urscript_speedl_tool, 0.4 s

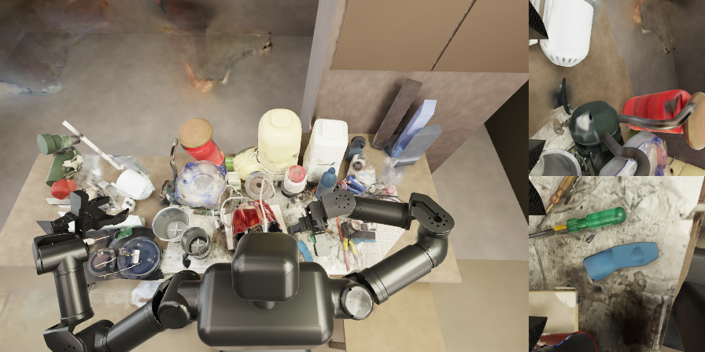R 154 1137 374, -10 99 9, -97 -8 -21, 94. L -547 1019 448, 40 59 70, 87 -3 -48, 94. Camera 1229, 0 87 49, 100 0 0

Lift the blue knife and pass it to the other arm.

speedl(in_tool([0.094, 0.016, 0.069, 0.13, 0.23, -0.70]), a=5) # right
rq_move(0) # right
speedl(in_tool([0.000, 0.000, 0.000, 0.00, 0.00, 0.00]), a=5) # left
rq_move(0) # left
